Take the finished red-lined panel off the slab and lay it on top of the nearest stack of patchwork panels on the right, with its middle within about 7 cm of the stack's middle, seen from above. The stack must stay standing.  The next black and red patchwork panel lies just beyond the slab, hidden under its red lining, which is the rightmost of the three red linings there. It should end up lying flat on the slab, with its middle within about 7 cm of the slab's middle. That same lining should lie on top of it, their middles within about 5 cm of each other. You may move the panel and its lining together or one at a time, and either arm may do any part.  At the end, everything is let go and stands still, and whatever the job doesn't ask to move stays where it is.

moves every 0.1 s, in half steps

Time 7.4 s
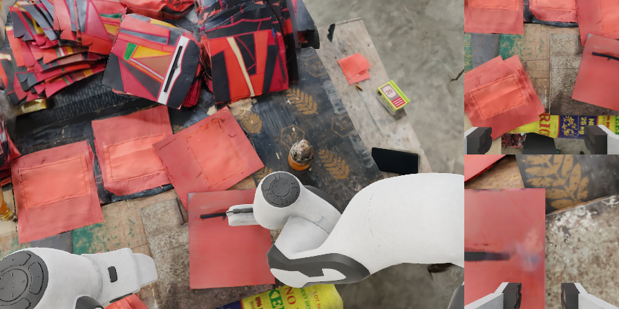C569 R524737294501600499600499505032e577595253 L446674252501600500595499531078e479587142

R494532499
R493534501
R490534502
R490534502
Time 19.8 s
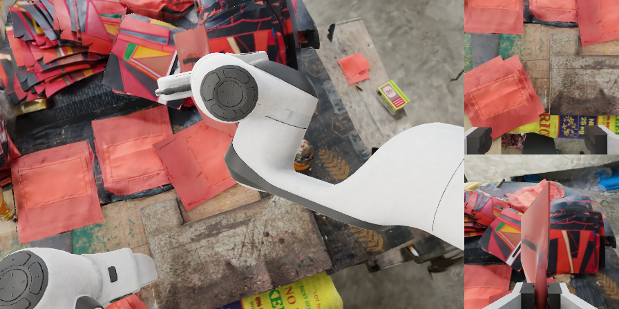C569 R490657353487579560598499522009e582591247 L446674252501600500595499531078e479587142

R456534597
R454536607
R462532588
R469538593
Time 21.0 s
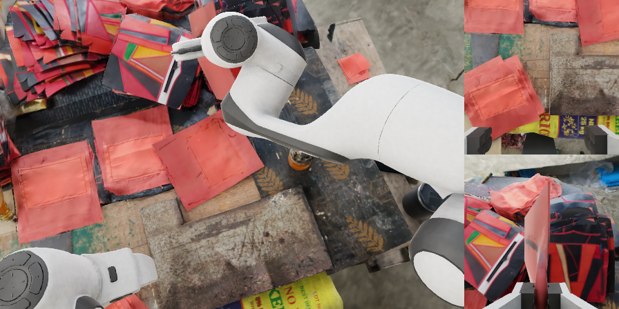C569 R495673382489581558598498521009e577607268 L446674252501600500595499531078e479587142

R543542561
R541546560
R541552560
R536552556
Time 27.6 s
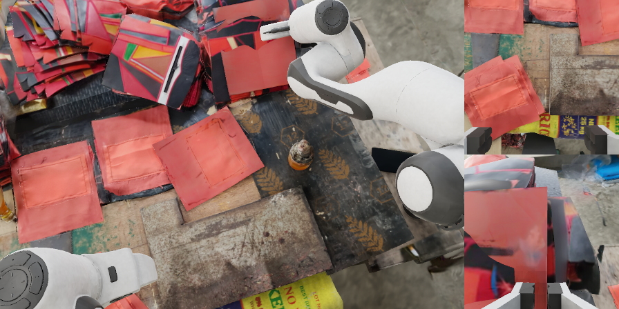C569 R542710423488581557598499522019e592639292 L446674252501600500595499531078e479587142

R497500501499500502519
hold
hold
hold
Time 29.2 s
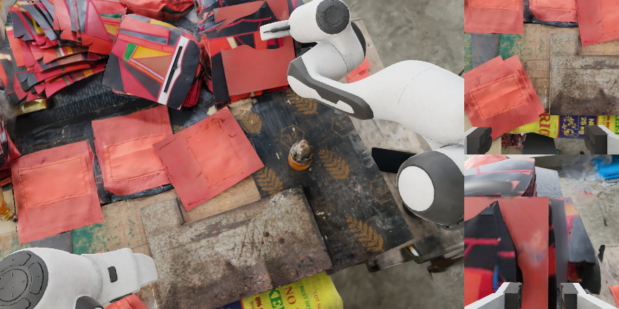C569 R542709422487581557597500522030e593637291 L446674252501600500595499531078e479587142

R490414430493478497500
R482398408487464494500
R477412395483456490500
R475432390482452487500
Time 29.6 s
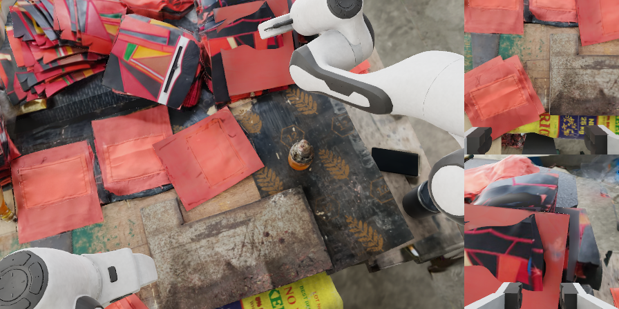C569 R538696415480583552593500536030e597627288 L446674252501600500595499531078e479587142

R484462409485464489500
R482492408489464486500
R478510407490462482500
R484516425493470486500
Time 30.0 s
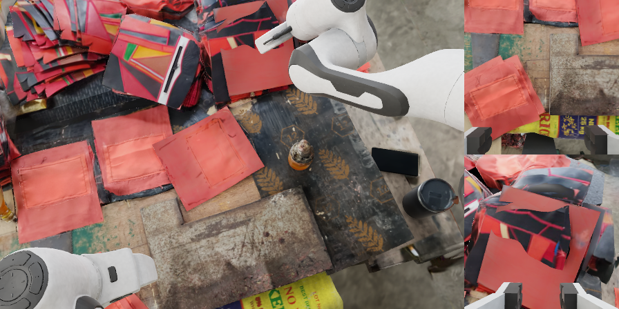C569 R533691403475588541584498555030e601619284 L446674252501600500595499531078e479587142

R479520420493470486500
R478520418494466484500
R485518427493470486500
R481518421494468484500
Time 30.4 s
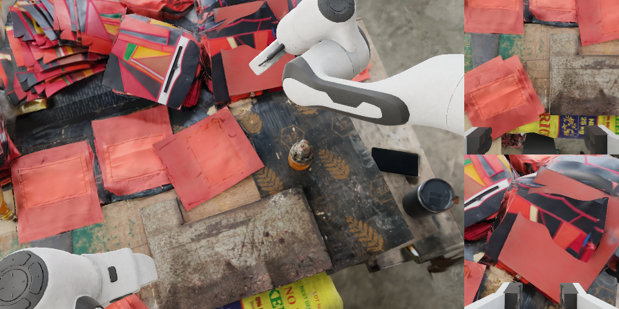C569 R527695392474591533571495570030e601615281 L446674252501600500595499531078e479587142

R481518417495466482500
R486514428496472485500
R482516424494468484500
R482518419495466482500
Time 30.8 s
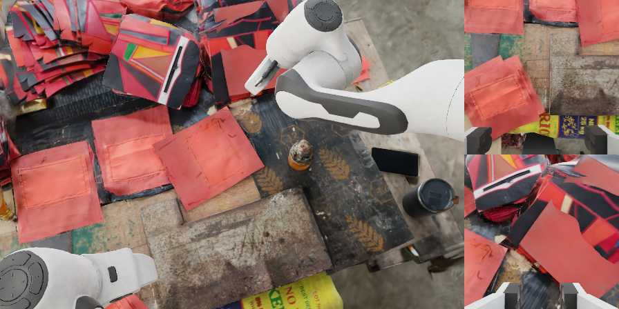C569 R522697381475594525557493582030e601613280 L446674252501600500595499531078e479587142

R487516432496470485500
R485518427497470483500
R482518424497466481500
R488516435498470484500
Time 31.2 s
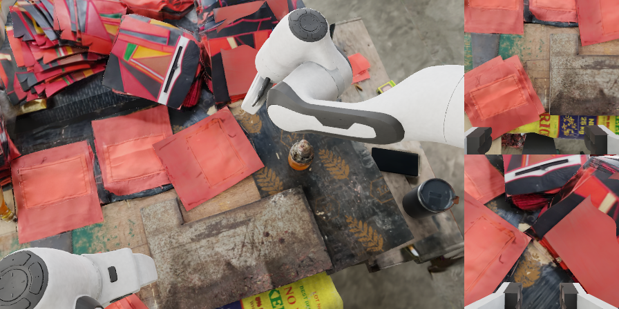C569 R516700371477596518541493591030e600611278 L446674252501600500595499531078e479587142

R483518431497468481500
R480520427497466481500
R486518439499470482500
R480518434499468482500
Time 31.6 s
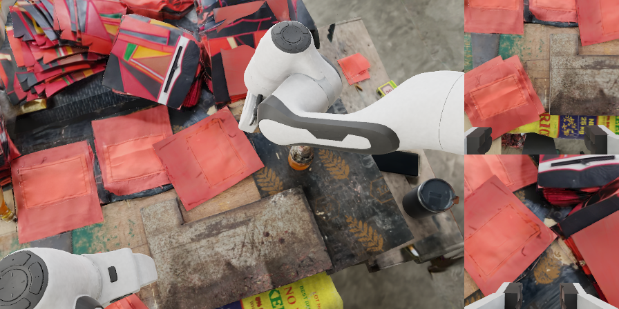C569 R511702360481598511524494597030e599610277 L446674252501600500595499531078e479587142

R477520430500466480500
R483516442501470483500
R480518438501468483500
R478520433500466480500
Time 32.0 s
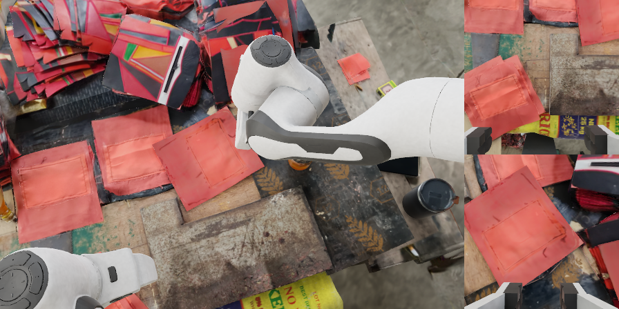C569 R506705350486599505506496600030e596609276 L446674252501600500595499531078e479587142

R484518442501470483500
R482524439500466480500
R481530436500462480500
R487526452501470483500
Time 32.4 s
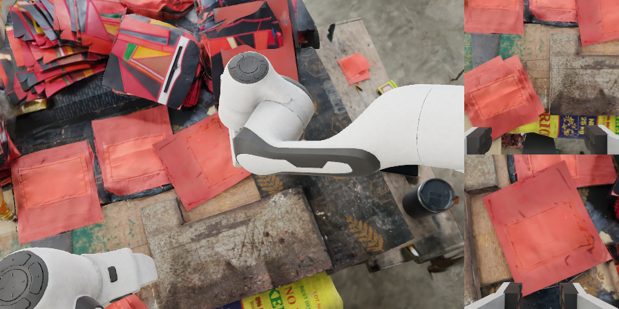C569 R502708340493600500487499599030e593609275 L446674252501600500595499531078e479587142

R485538451502470486500
R486550450503470488500
R489554456502472490500
R490570458501474492500
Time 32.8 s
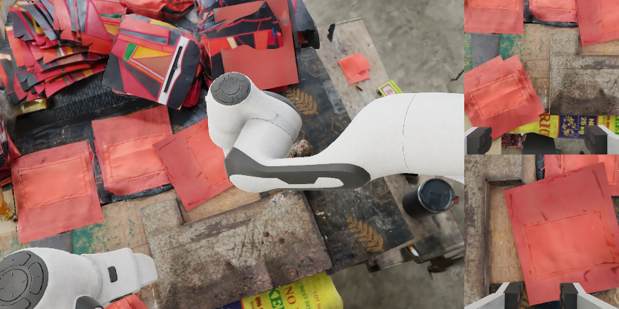C569 R499713331499600499471501596030e590609275 L446674252501600500595499531078e479587142

R492582464502476495500
R493592466503476497500
R494580475504482500500
R493574481505484502500
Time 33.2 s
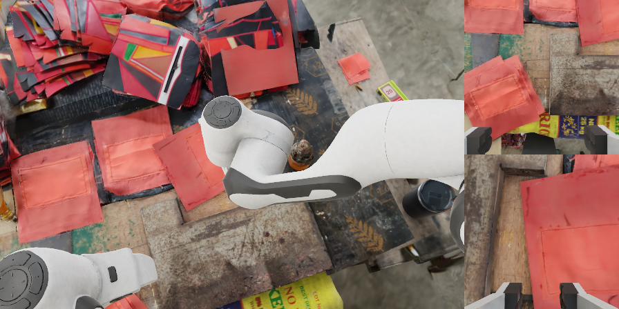C569 R498723325502600498460503592030e588612277 L446674252501600500595499531078e479587142

R494566489505486504500
R495558491505488504500
R496554494505490502500
R496548494505492502500
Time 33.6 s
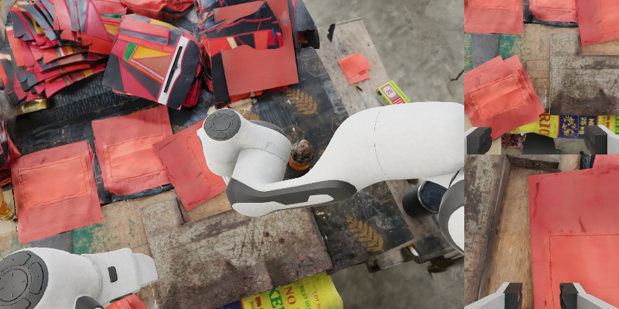C569 R497730322501600497454503589030e587615279 L446674252501600500595499531078e479587142

R495542496505492502500
R496536498505494502500
R496534500505494502500
R497534501507496503500
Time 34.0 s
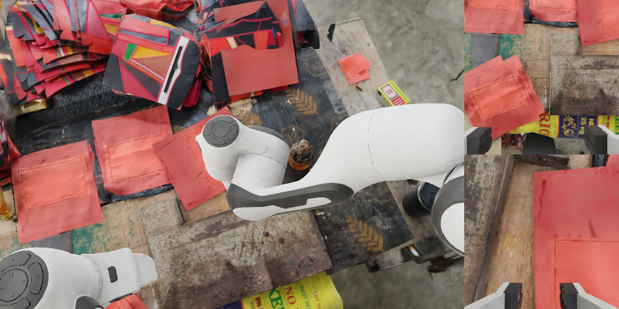C569 R497733320502600498451503587030e586617280 L446674252501600500595499531078e479587142

R498534499507496503500
R498530499505498502500
R499526502
R498520505
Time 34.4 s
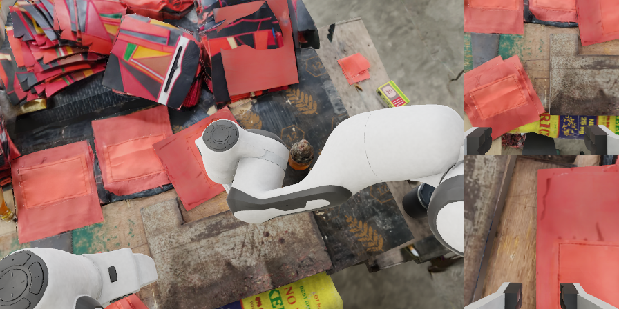C569 R497735319502600498450503586030e585618280 L446674252501600500595499531078e479587142

R499518508505500504500
R499516508505500504500
R499516508505500504500
R500516504
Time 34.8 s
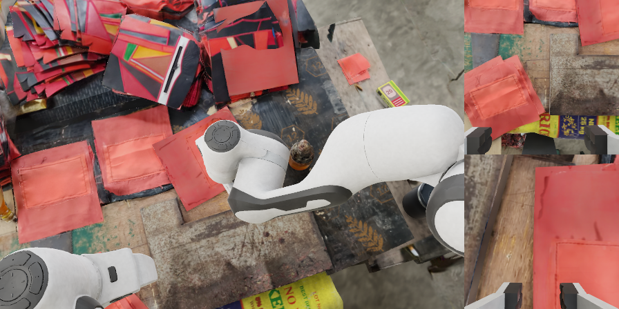C569 R497736320500600499449501586030e585618281 L446674252501600500595499531078e479587142

R499512502
R498506499
hold
R498496499
